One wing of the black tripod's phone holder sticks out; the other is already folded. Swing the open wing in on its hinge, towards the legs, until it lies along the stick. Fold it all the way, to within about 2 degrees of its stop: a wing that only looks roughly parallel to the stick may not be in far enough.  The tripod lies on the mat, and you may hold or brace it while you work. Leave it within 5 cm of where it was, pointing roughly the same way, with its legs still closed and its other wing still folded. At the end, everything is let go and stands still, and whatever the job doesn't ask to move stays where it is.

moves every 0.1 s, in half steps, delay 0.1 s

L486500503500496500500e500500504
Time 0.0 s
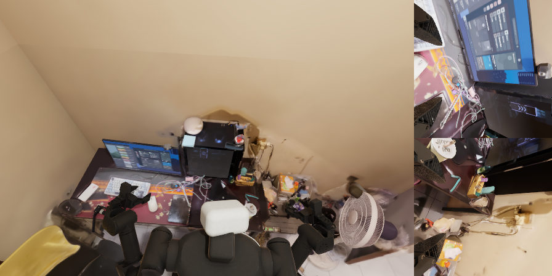C549 R634779370476558577595498531093e591773272 L412779385536558573589501455092e431770275

L449502515502482500500e499502512
L393504524504462502500e499502524
L347506524504444500500e498504536
L309512512502430500500e498504548
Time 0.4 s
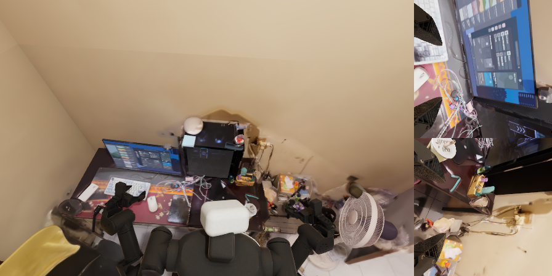C549 R634779370476558577595498531093e591773272 L392780389516557581598502479092e431770279

L286522489500422498500e497502556
L280536459498416494500e499500562
L289556427495414490500e499498564
L319576400491416486500e499494566
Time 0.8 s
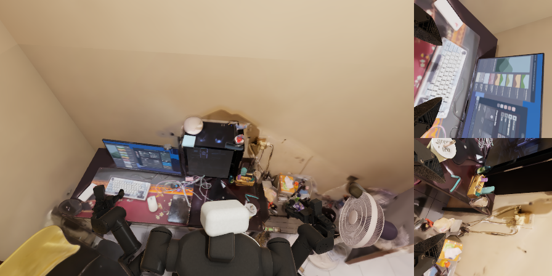C549 R634779370476558577595498531093e591773272 L348788381469559575593501538092e430770290

L358592382485418479500e499490564
L402602377483426475500e499488562
L444602385481436475500e499488556
L479598399481446475500e500486548
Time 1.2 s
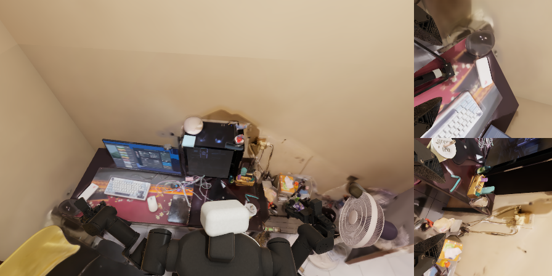C549 R634779370476558577595498531093e591773272 L325808355446573541559498581092e430768302

L504584422483460477500e500488540
L513564445487472481500e498490532
L514538469493484488500e499492520
L507514488498494494500e498496508
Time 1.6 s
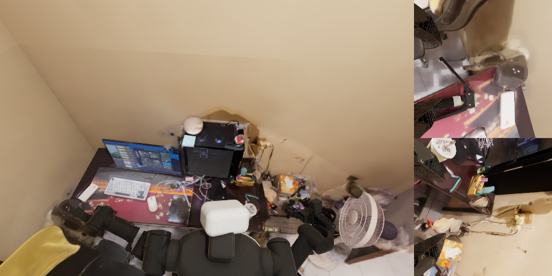C549 R634779370476558577595498531093e591773272 L326821343449583522540500592092e430766308

L500504496
hold
hold
hold
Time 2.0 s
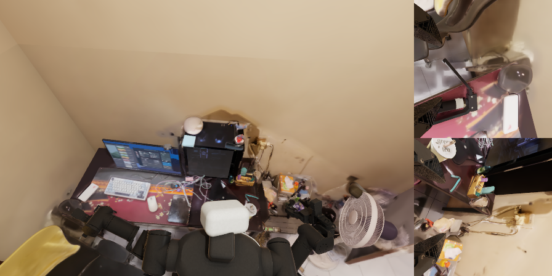C549 R634779370476558577595498531093e591773272 L326822342450584522540500592092e430766309

hold
L488502499500498500460
L478506501500498500460
L482504501500498500460
L482506499500498500460
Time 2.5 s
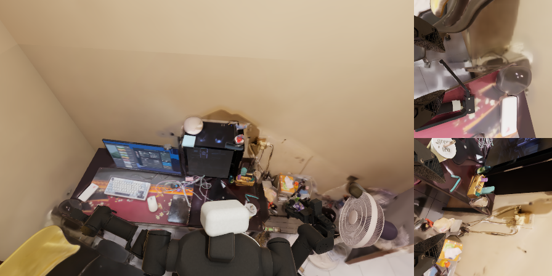C549 R634779370476558577595498531093e591773272 L324822342450584521539500592055e428765310

L476506501500498500460
L472508499500496500460
L472510501500496500469
L474512501500498500483
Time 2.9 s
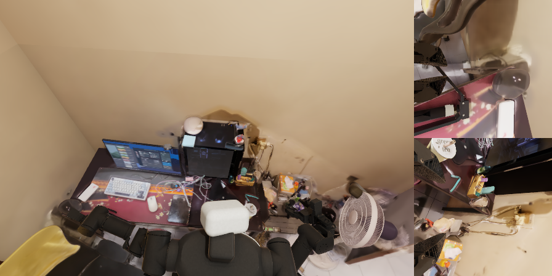C549 R634779370476558577595498531093e591773272 L318824342449584520537500593003e425762311

L474512501500498500500e483482519
L484506499e491486518
L488508505
L480512501500498500500
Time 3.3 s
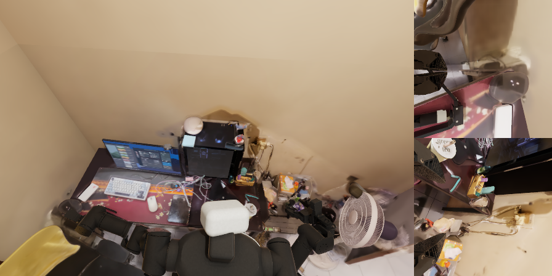C549 R634779370476558577595498531093e591773272 L314826343449584520536500593000e422760314

L484508499
L486510501500496498500
L480514501
L480518501
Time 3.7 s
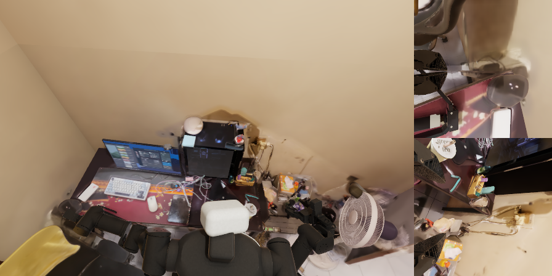C549 R634779370476558577595498531093e591773272 L310828343449584518534500594000e419757314

L482522499500498500500
L490516499
L498518500
L498522500
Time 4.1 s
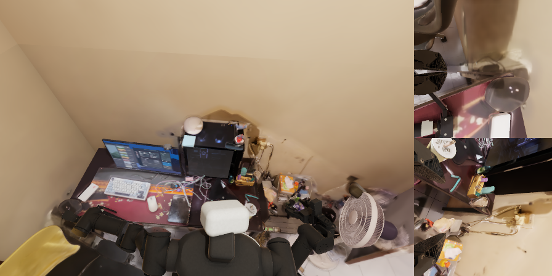C549 R634779370476558577595498531093e591773272 L308832343448584518534500594000e416755314

L506526500
L510526501
L518522503
L526520505
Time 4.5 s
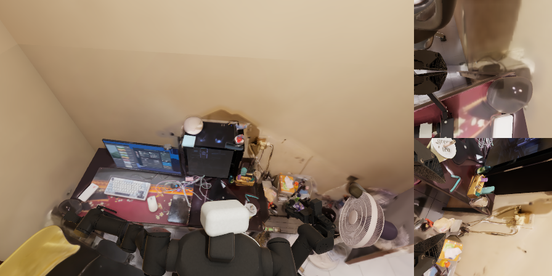C549 R634779370476558577595498531093e591773272 L309836343449584518533500594000e417756314

L526510501500506500500
L526504497500514500500
L526502495498516500500
L528502495498518502500
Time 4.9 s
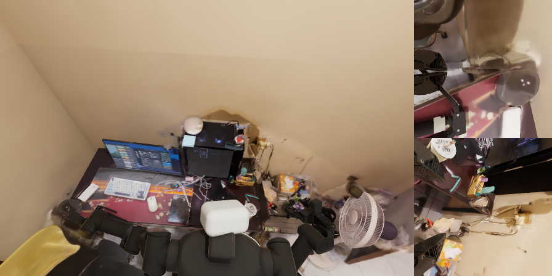C549 R634779370476558577595498531093e591773272 L314837344450584523540499592000e421760312

L530502500498518502500
L532504500496518500500
L520502501498510500500
L518502501498510500500
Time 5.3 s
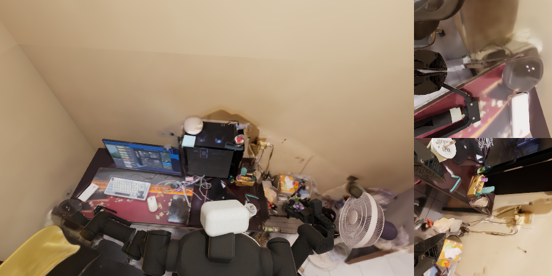C549 R634779370476558577595498531093e591773272 L319837345453584528550499587000e425764307

L526502507498514500500
L520504503498510500500
L520504505498510500500
L525502511500514500500
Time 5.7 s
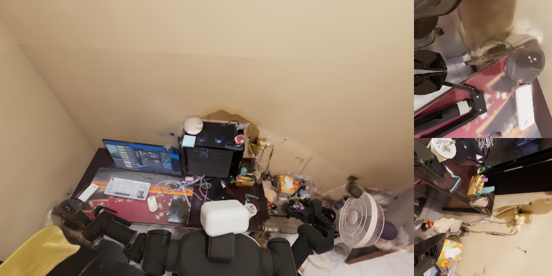C549 R634779370476558577595498531093e591773272 L323837346455584531556500583000e426766304

L522504509500512500500
L522504509498512500500
L523502515498516500500
L519502511498512500500
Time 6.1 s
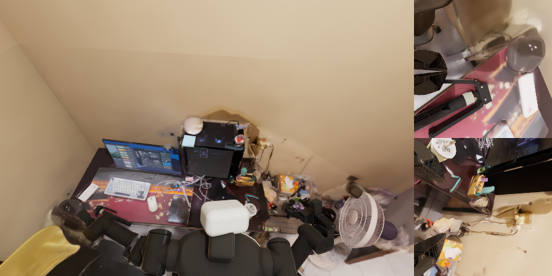C549 R634779370476558577595498531093e591773272 L327837349459584535564499577000e428767301

L517504511500512502500
L523504517500514500500
L519504513500510500500
L515502515500512500500
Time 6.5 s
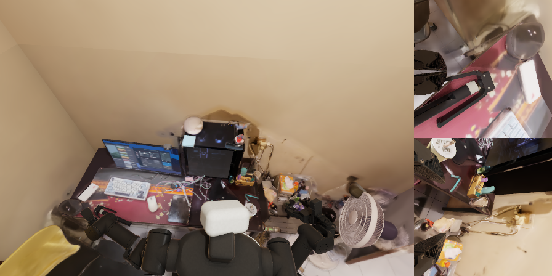C549 R634779370476558577595498531093e591773272 L330837351461584538570500572000e428768299

L519502521500516500500
L513500515498510500500
L509500511498508500500
L509498513500510502500
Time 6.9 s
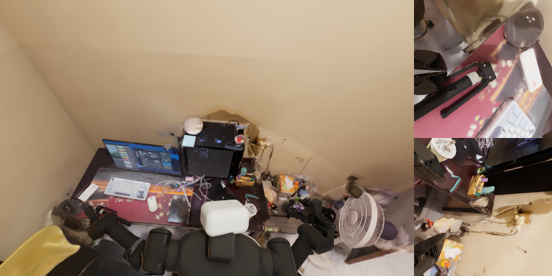C549 R634779370476558577595498531093e591773272 L333837354465584541575500566000e428768297

L507500512500510502500
L507500510500508500500
L506500506
L504502506
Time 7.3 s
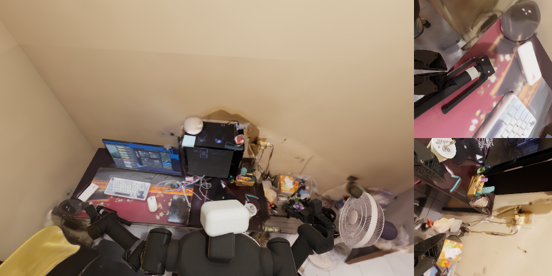C549 R634779370476558577595498531093e591773272 L334837356466584542578500562000e428768296

L504498500e493500486
L502494496e493500482
L501484488
L499476488
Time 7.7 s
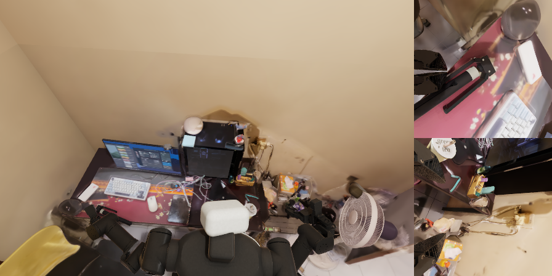C549 R634779370476558577595498531093e591773272 L334836355467584543578499562000e427768294

L501472490
L501472490
L502472492500502502540
L504472492500502502540
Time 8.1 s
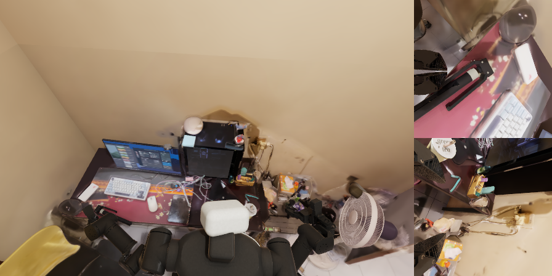C549 R634779370476558577595498531093e591773272 L335830353467584543579499562007e426768292

L506470494498500502540
L508472496498500500540
L506472498500502500540
L504470494500502502540
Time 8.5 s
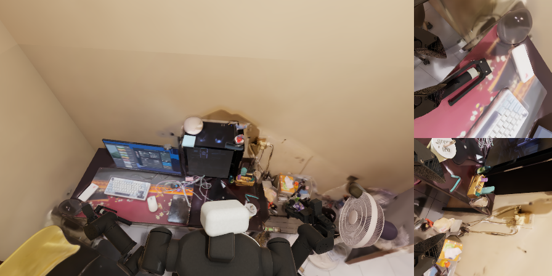C549 R634779370476558577595498531093e591773272 L336825352467584543579499562063e426768290

L504472496500500502530
L506474498500500502517
L504484500500500502507
L500494500
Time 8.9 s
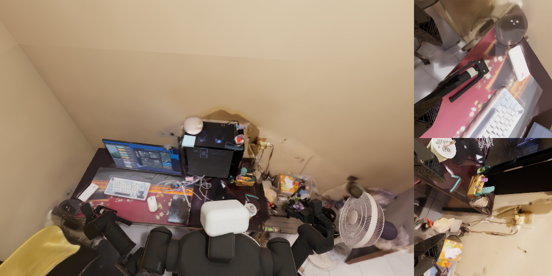C549 R634779370476558577595498531093e591773272 L337820352466584543579500562093e426768289

hold
hold
hold
hold
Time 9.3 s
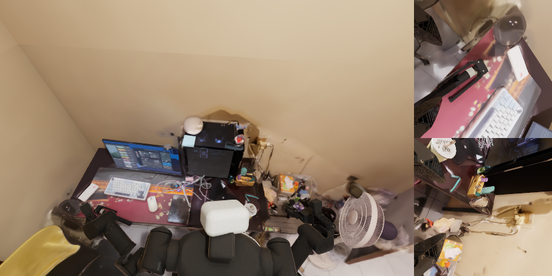C549 R634779370476558577595498531093e591773272 L337820352466584543579500562093e426768289

hold
hold
hold
hold
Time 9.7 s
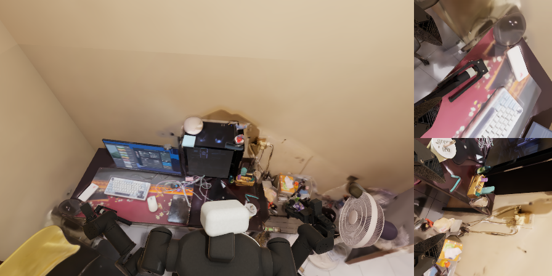C549 R634779370476558577595498531093e591773272 L337820352466584543579500562093e426768288

hold
hold
hold
hold
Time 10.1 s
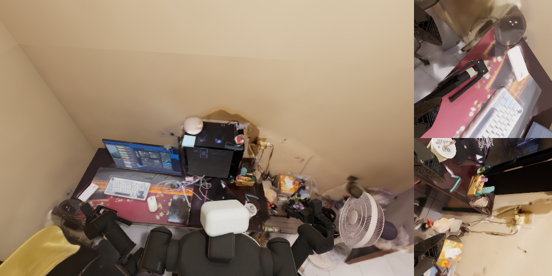C549 R634779370476558577595498531093e591773272 L337820352466584543579500562093e426768288

done
